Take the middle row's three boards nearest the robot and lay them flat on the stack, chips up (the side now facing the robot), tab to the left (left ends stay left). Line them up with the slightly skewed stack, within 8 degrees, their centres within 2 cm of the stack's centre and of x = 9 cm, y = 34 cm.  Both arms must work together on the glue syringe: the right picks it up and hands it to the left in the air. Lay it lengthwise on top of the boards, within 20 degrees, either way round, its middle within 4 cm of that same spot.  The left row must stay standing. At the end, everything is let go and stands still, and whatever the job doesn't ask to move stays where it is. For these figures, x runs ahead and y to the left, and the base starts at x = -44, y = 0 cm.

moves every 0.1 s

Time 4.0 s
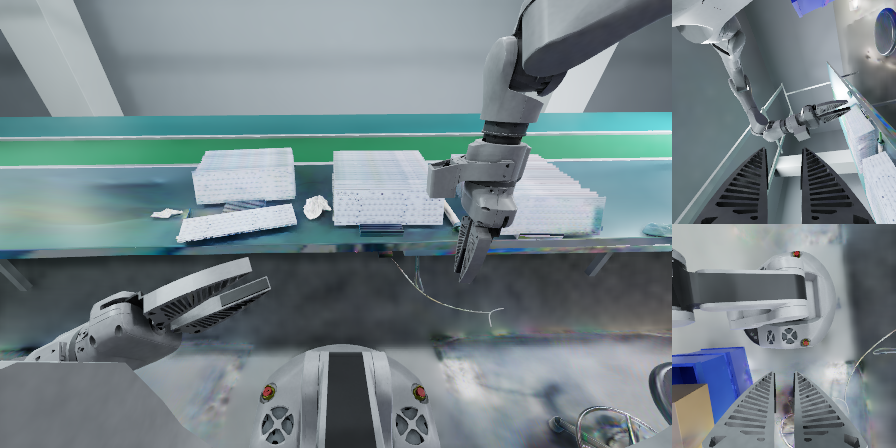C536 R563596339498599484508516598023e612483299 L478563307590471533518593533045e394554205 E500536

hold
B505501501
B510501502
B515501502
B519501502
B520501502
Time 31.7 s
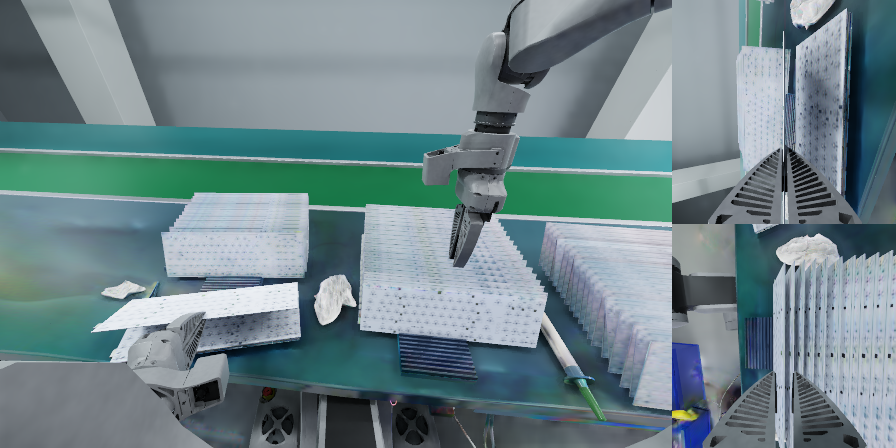C536 R560593347497599484509517598021e606483301 L433614331489543589506590457002e445552172 E500536

hold
R499505498 L500505500
R499510496 L500510500
R500521491500501499500 L500516499e488505503
R501528488 L500519500e485506504
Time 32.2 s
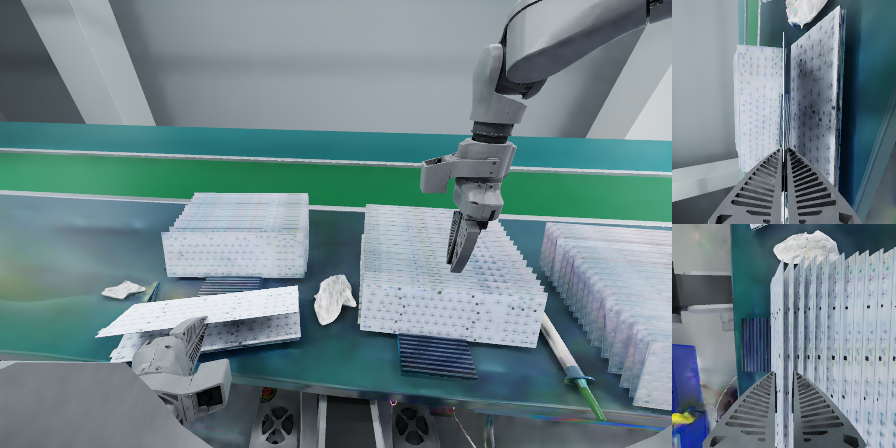C536 R560597347497599485509515598021e607484302 L433618331489543590507590458002e443553173 E500536

R501526487 L501514500
R500521488 L501507500
R500516490 L500504498501500499514
R501513491 L500505495500500499514
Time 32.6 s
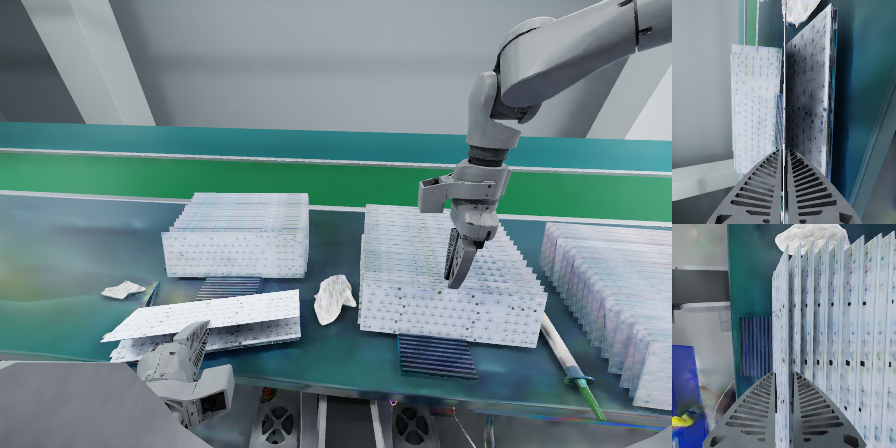C536 R559605344498599485509515598021e608487302 L433621331489542590508591458004e441555174 E500536

R501510490 L501511487499500500512
R500509488 L503517481e493488494
R500507484 L505518476e492483493
R499505481 L504515473500501501500
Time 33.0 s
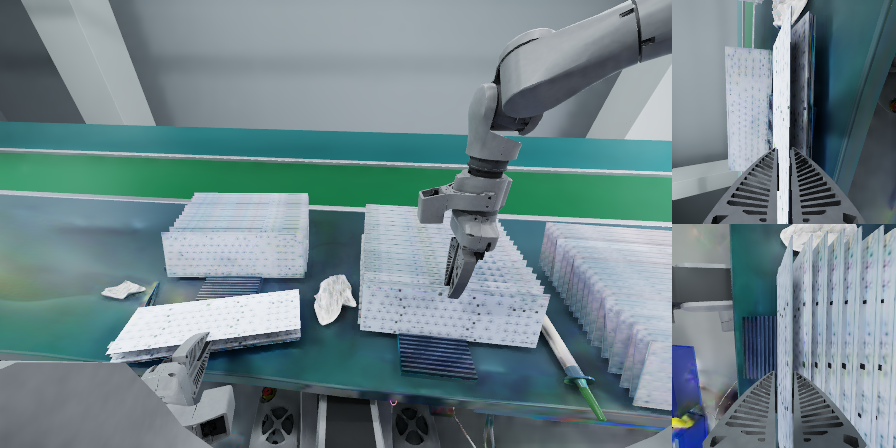C536 R559608339498599485509515598021e609489302 L434626324489542590507591459015e439550172 E500536

R500502484 L509501480504505501500
R501500490e506505497 L514491486507509501500
R501500495500500500478e504505498 L521481495510515502500
R500500498500500500478 L524478500512517503500
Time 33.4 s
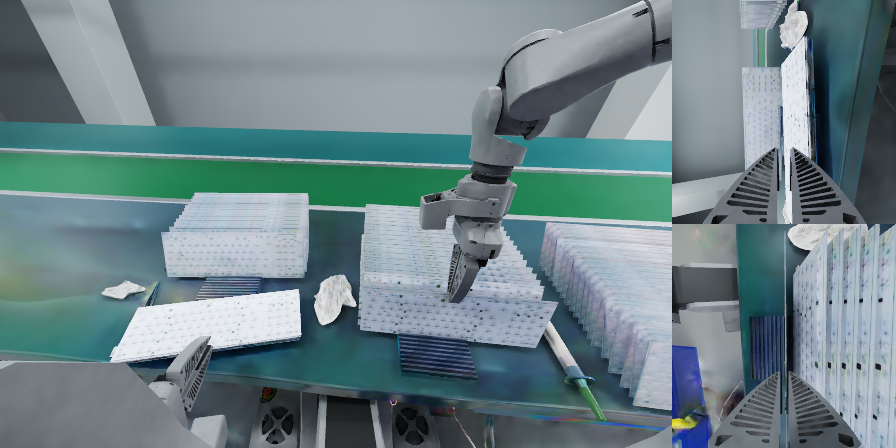C536 R559608336497599484510516598006e611490301 L437621321498531595502595469015e433544170 E500536

R501495500500500499493 L526476502513518503500
R501490501 L526475502513518502500
R499477502499501501500 L526473501513519502505
R496467503498502502500 L527473499512519502505
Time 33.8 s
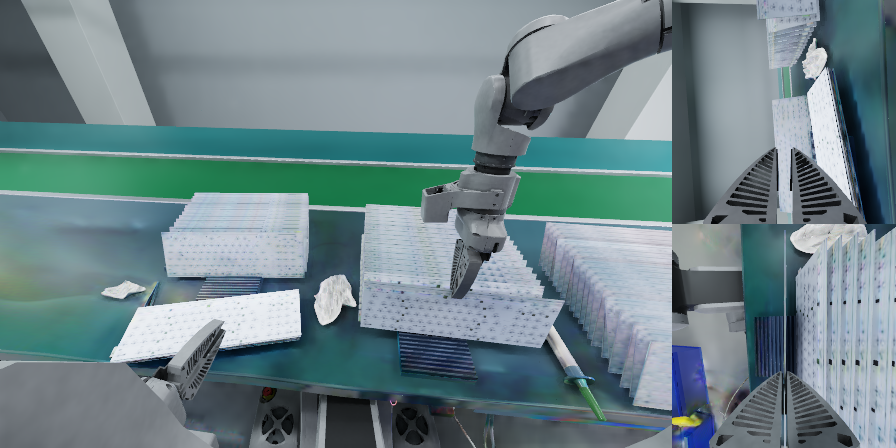C536 R558603335497598482511518598003e610487300 L447608322523511597492599491017e419543174 E500536

R489460502496505506497 L527473497512519501516
R482457498493508509497 L526472496512519501514
R477455495491510511497 L525472494511520500521
R476455495491510512497 L526471492510521500515e475503518
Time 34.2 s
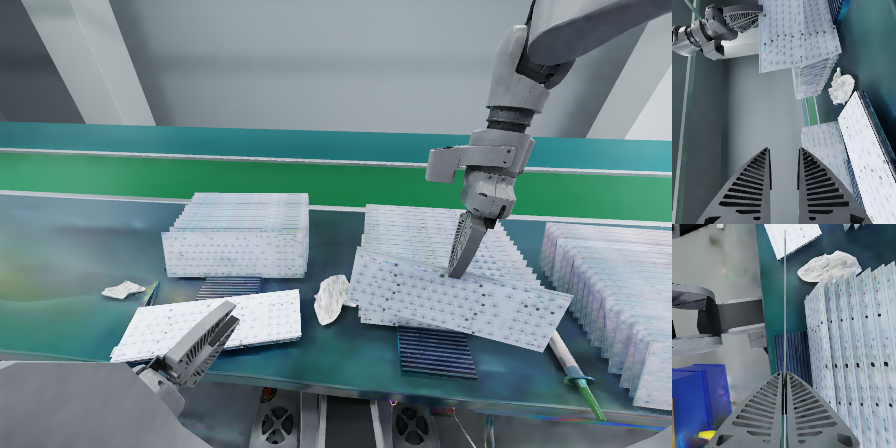C536 R553589334485595474518529594003e611484297 L455597321544496590491599508036e409543180 E500536

R475460493490511513497e505503497 L526471490510521500509e477504519
R473464492489512513497 L526471489510521500500
R473470490487514513497 L525470487509521500500
R472473489486514514497 L524469485508522499500
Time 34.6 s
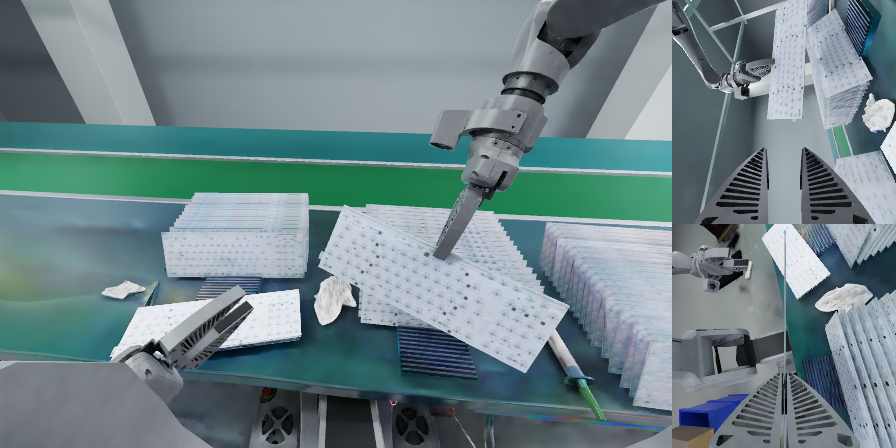C536 R540572330459583463527550583003e613486296 L465582317569482570498596526044e397544191 E500536

R472475488486514515497 L522468484506522498500
R472475488486514515497 L520466484506522498500
R472474488486514514497 L520463482504522497500
R472475489486514514497 L518461481503522496500e481497531
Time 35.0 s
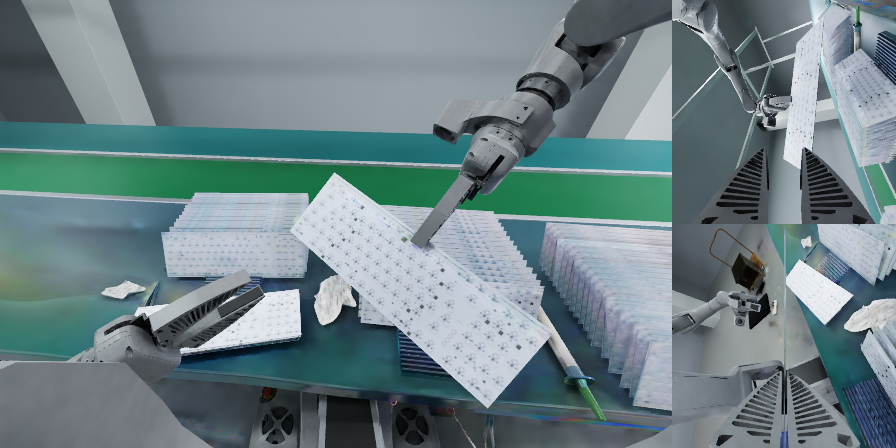C536 R528562325436565459528570566003e617492294 L472567310585474546511594533044e387541203 E500536

R473475489486514514497 L514471484502518497500e488502523
R473475488486514515497 L509479489501512498500
R473475487486513515497 L504489495500506500500
R474476487486513514497 L502497497
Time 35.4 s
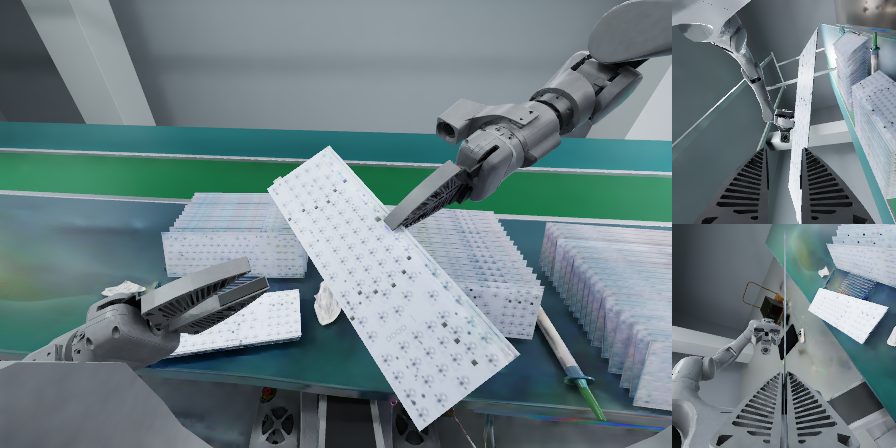C536 R516551321416541464523586546003e622499289 L475560307590471533518593532044e385542209 E500536

R481483489489510510497 L502501498e507512495
R487488491492506507497 L502501498e509516493
R493492494496503504497 L501502499
R498497497 L501502499
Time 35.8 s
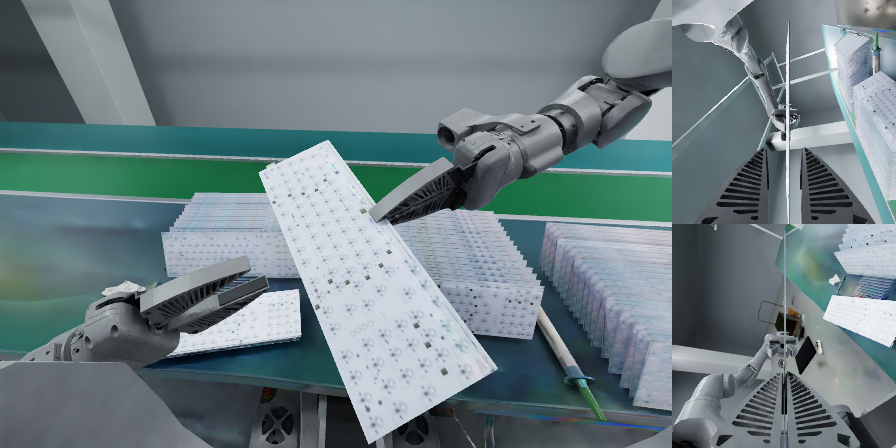C536 R512547319411531468519591536003e625503285 L475559307590471533518593532044e386544207 E500536

R500499498 L501503499
R499499498 L501502499
R499499498
R499499499
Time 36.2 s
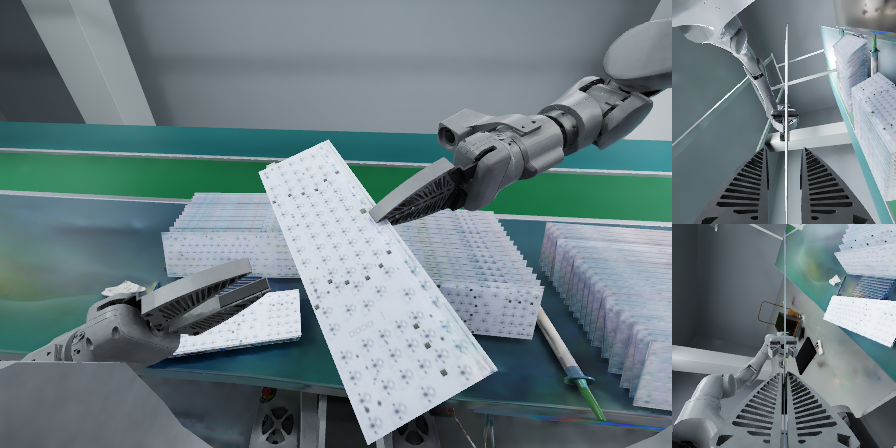C536 R511547319410531468519592536003e625503285 L475560307590472533518593532044e386545207 E500536

R500499499
hold
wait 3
L507498503
L513496506
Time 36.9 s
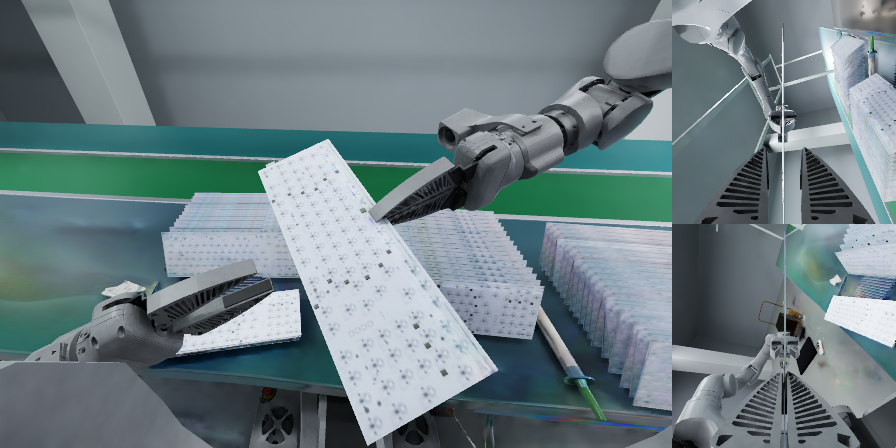C536 R511547319410530468518592536003e625503285 L477560307591473532517593531044e387546208 E500536

L523489511501501499494
L531487516501501499494e502519513
L527487514501501499484e503519511
L519487509501500498489
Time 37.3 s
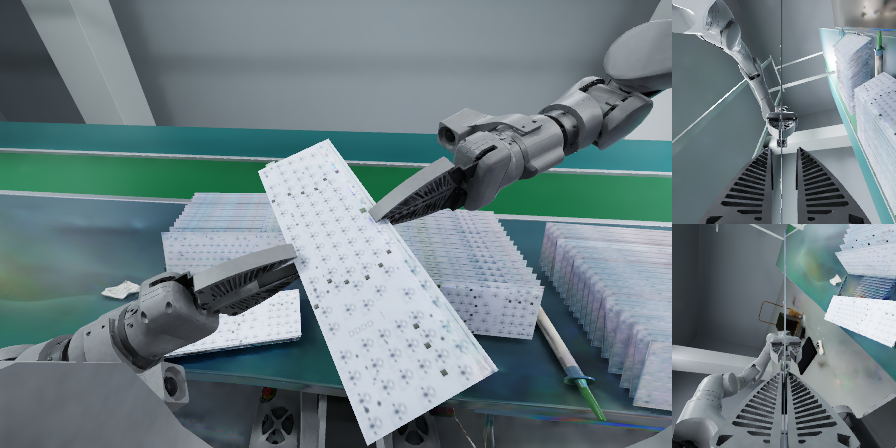C536 R511547319410530468518592536003e625503285 L488557312591473531517593531028e387551211 E500536

Re499493501 L510492504501500499469
Re498493501 L504494504501499499475
L501496504500499499492
L501497502
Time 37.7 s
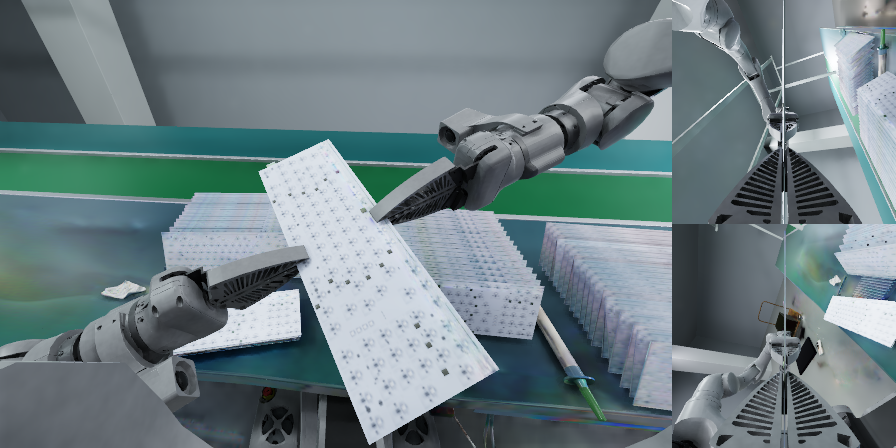C536 R512547319410531468519591536002e625501285 L490556312591472531518593532002e387552212 E500536

L500497502
L500497501
R499500499500499500538 L496499500e504505497
R499500499500499500538 L491500498e504505495
R502500502499501502527 L480507497500498500498
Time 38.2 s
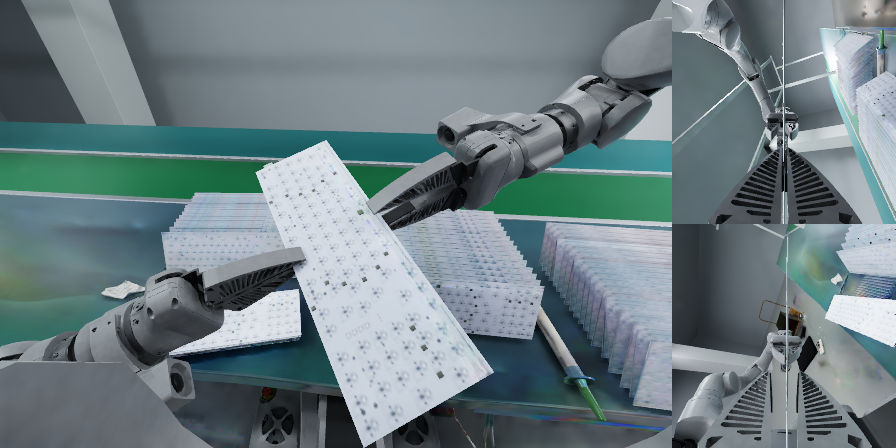C536 R511546318411530467518592536034e625501285 L489556312591473531517593532002e388553211 E500536

R504500506499502504506 L471512497499496501498
R510499514495506511500 L470523505497488504498
R514498521492509518500 L472530512496482506498
R518499526491510521500 L472532517495477507498
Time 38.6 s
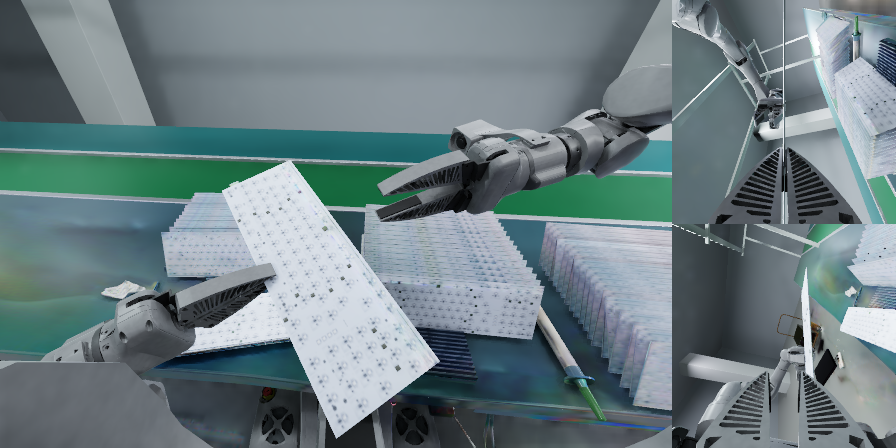C536 R515543324404510473502596529038e627510283 L477567314586481547504595531002e394550199 E500536

R519499527491510522500 L471530518495476507498
R519501526490510522506 L470528518494476505498
R519501526490511522506e501565489 L469527518493476504498
R521504525488511522506 L470526516491476503498
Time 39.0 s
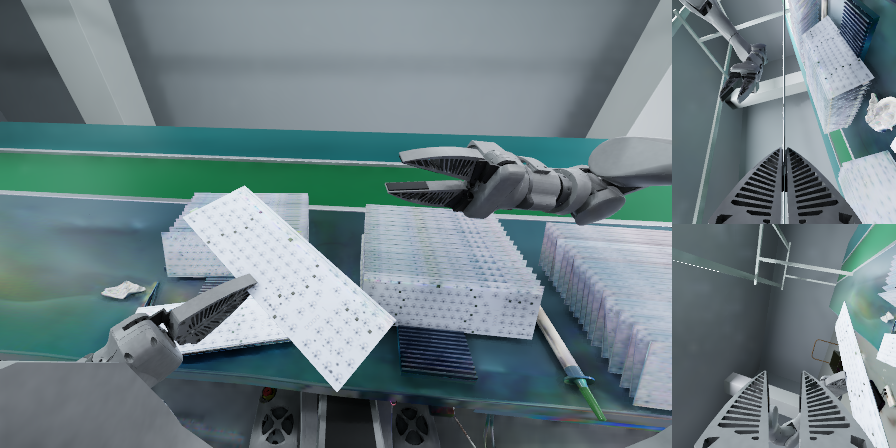C536 R520538334403480484477594524043e627525281 L466579322568494573487597520002e408548183 E500536

R525510525485511523500e492595475 L469525514490476502498
R535517525487514521505e491590466 L469523513489476500498
R545521527489518520500e491585456 L468523512489476500498
R562534523497524509500e501561440 L468521511489477499498
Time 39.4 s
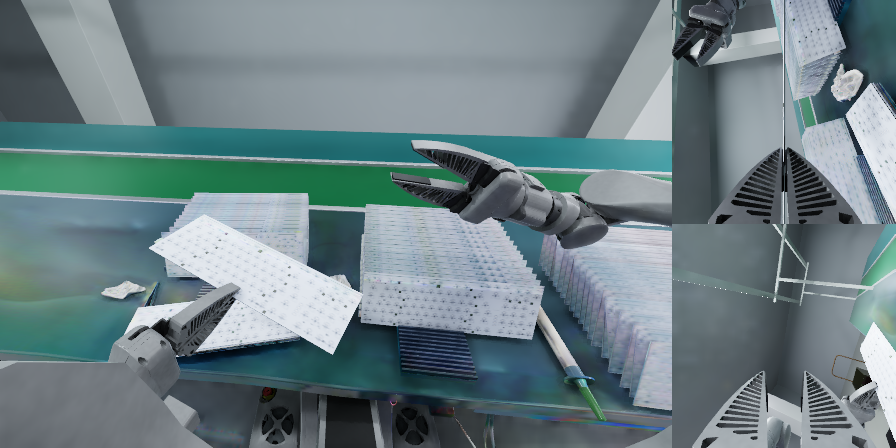C536 R525537340407464493464590523047e626543277 L455589327542508590482598500002e424545173 E500536

R576546518505529498500e510537427 L468521509488477498498e552499485
R586558513511532488500e516514418 L468521508488477497498e551500489
R591566509515534480500e519492415 L467519508488477496498
R593570506518535474500e519476416 L467519506487478495498
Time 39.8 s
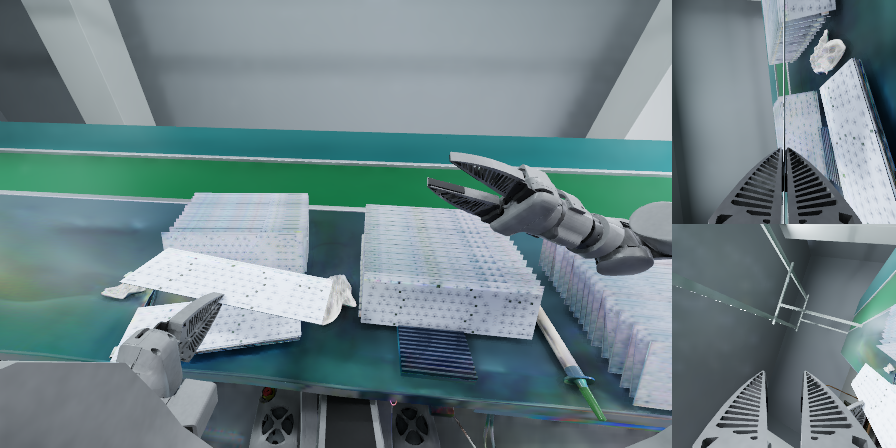C536 R540543345407465510470588537047e627551264 L446598329518522596488597480002e440545169 E500536

R595572503520535470500e513481413 L468519504487478495498
R595573499520536466500e503497407 L470520503487479495498e516507503
R599573497520537463500e495508400 L471519503488480495498e505514506
R602573489516539459500e489507385 L480522501492487497498
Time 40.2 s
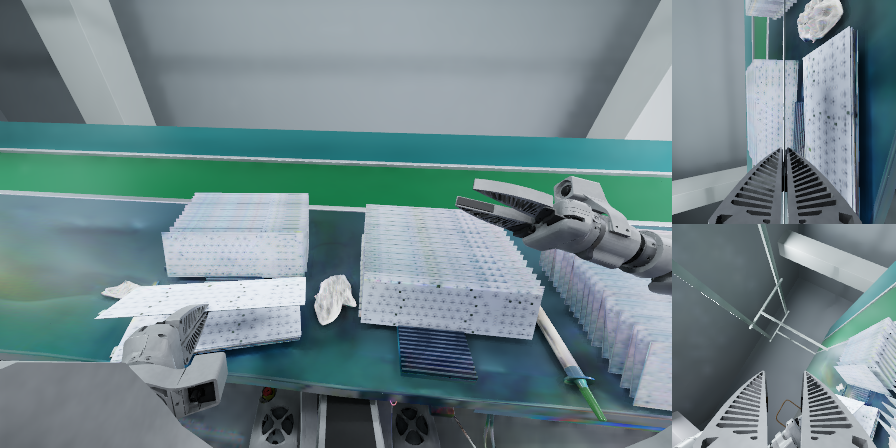C536 R555556347406480528500583556047e628553246 L435608331492541591504591459002e449549170 E500536

R605571481511542456500e483503373 L488522502497493498498
R606569473506543454500e476496365 L495527501499497499498e480512506
R606567466502544452500e467488363 L498528500e473511505
R601563461499542454500e459482371 L499521500
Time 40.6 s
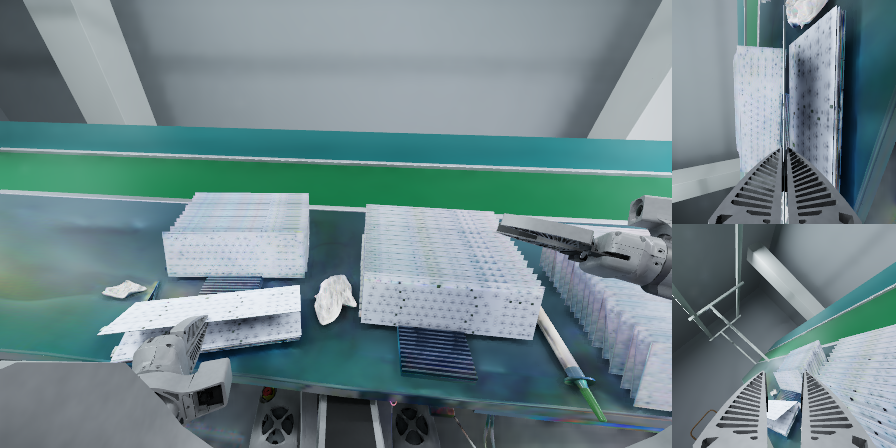C536 R577571343421512561552565555047e621556216 L433618331489543589506590457002e445554173 E500536

R585555457496537460500e450482388 L500515501
R556543460496528471500e446489417 L499507501501499499514
R537531469498522477500 L499503499501499499514e488500501
R535524475500520478500 L500507492500499499512e486494498
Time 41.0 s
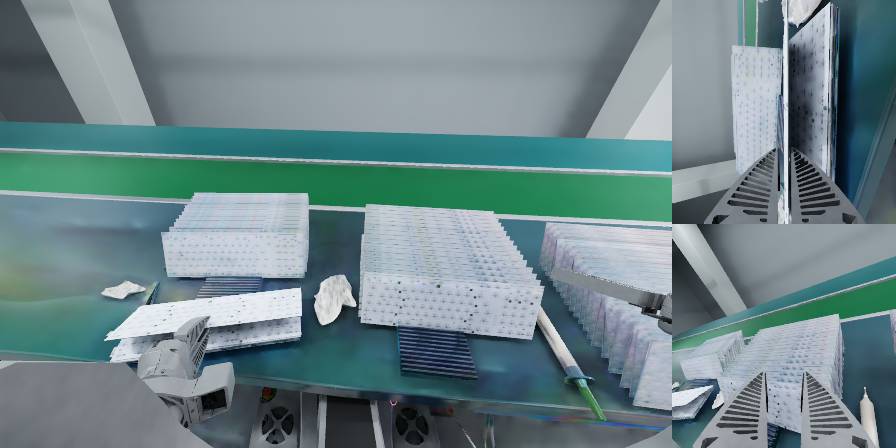C536 R599588330462541583591534525047e601552185 L433620331489542590506591458014e442554173 E500536

R535523475500520478500e435506462 L501512486
R533523475500520479500e428511470 L502518479
R532521477500520480500 L503519476
R524525479498516484500 L503510475
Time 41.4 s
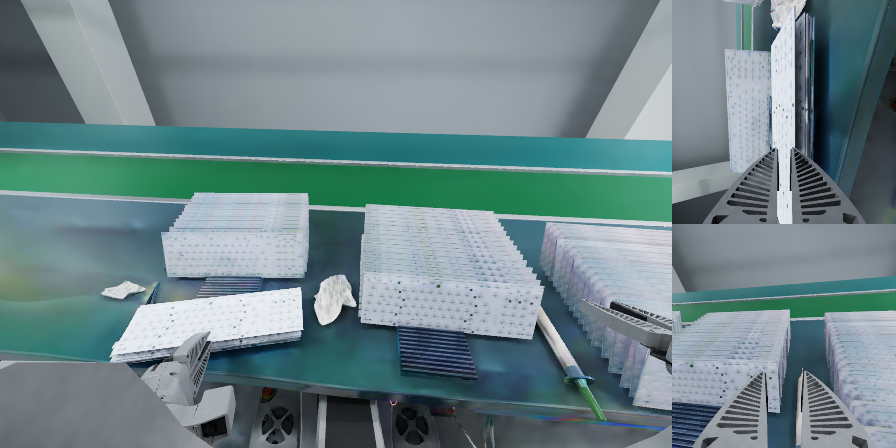C536 R613598321499548588600504499047e577553174 L434625324489542590506591458015e440549171 E500536

R516531479495511489500e456504494 L502500476
R507539481492505496500e478509502 L500484484500499499508e494474490
R501544484489502501500 L499472492500499499508e492474492
R499538488491501502500 L499474497500499499523
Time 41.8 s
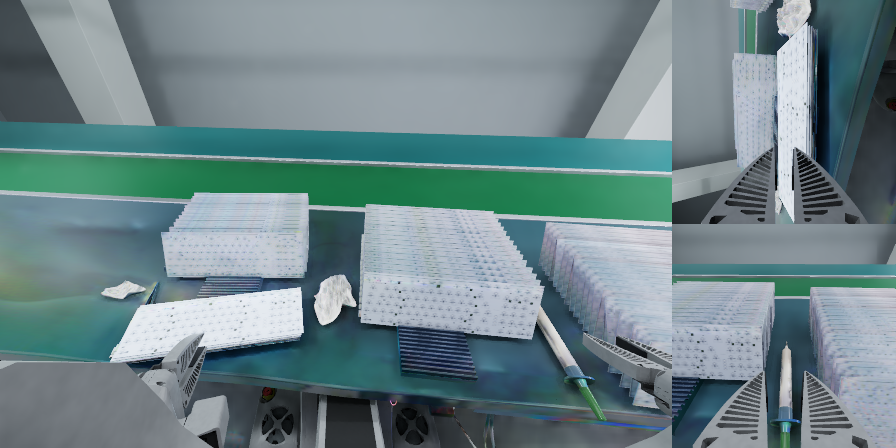C536 R615613314508558581600497493047e569555173 L435618320489542590506591458025e439541168 E500536

R499528491493500501500e500509505 L499483497499499499520
R499515495496500500500e497508504 L499492497499499499511
R499506499 L499498497
R499502500 L499502498
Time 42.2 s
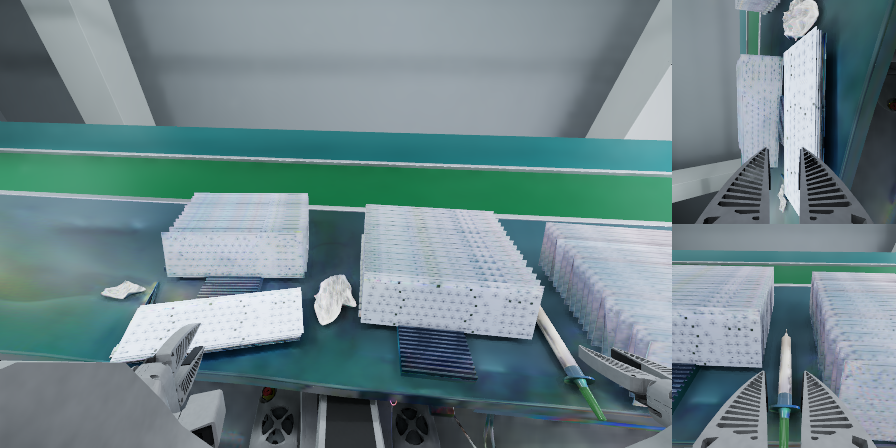C536 R615617312508561578600496493047e570557174 L435614319489543590506590458039e439538167 E500536

R498502499 L499502498
R498502499 L498501498
R498502500 L498501498
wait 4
R501506503 L505495503499503501500
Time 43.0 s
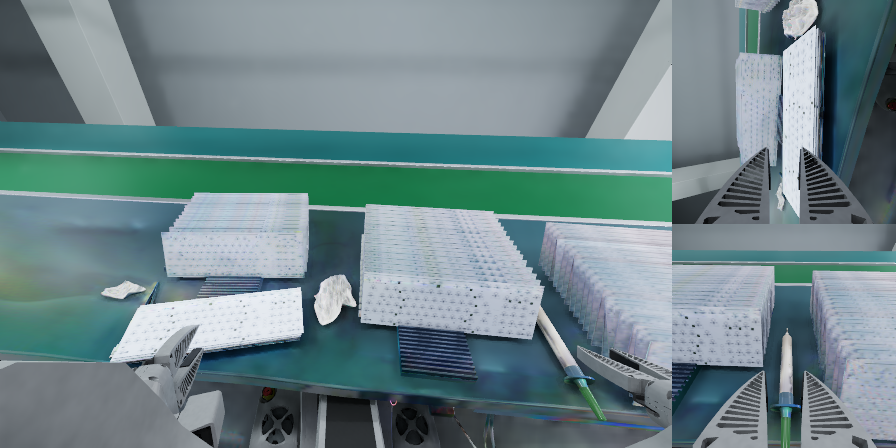C536 R615618313508562578600497493047e569557174 L435615319489543590507590457039e438537167 E500536

R501511505 L509490505499506502500
R502519511501501501500 L518481510497511503500
R503524516e501521514 L526475513496515503500
R504525518 L530469516496518504506
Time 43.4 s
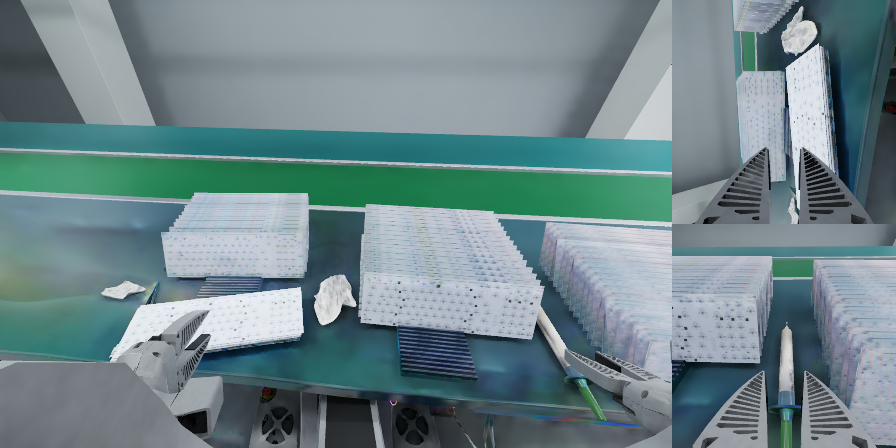C536 R615627316508562578600498492047e570562178 L440607323500547588497588453040e431536168 E500536

R503525519 L532470515496518504506
R503520515501501500500 L533469517497518504506e471514513
R502516512 L532468517497518504500e470524519
R502512509 L531467517497518504505
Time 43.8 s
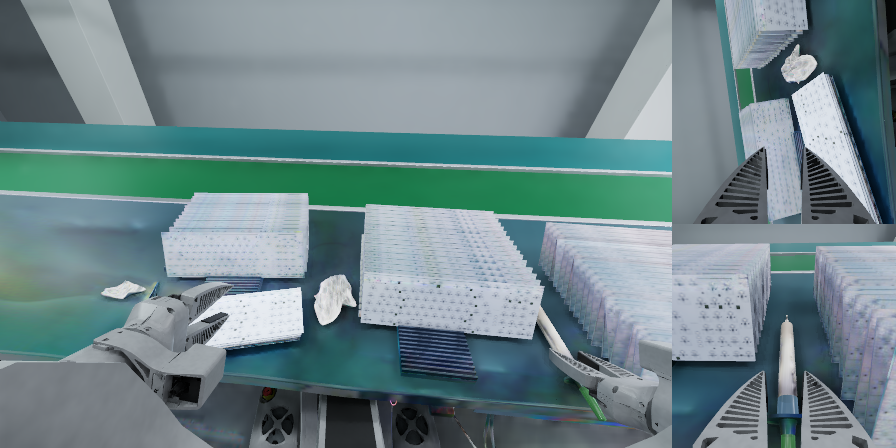C536 R616636321508562578600498491047e571568182 L451597328517554582482584449046e417541175 E500536

R502510507 L532466517497518504500
R502505504500500499460 L531466518498518505506
R501502502500500499460 L528464520499517505500
R501500501500500500470 L526464520499517505505
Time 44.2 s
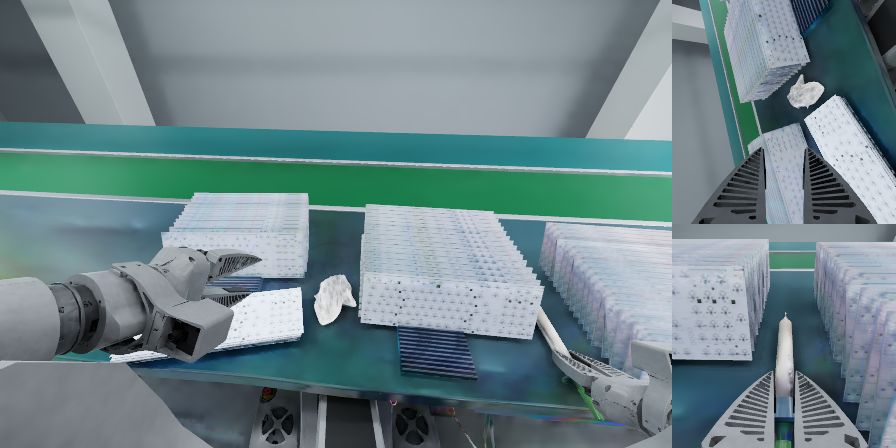C536 R616638322509562578600497491024e571569183 L463585333534561572466579449051e397551197 E500536

R500499501501500500476 L524465521499517506500
R500490501501500500476 L522466521499516506505e447469585
R500481500500500500477 L521465521499516506500e455447577
R500468499 L517475516498513506506
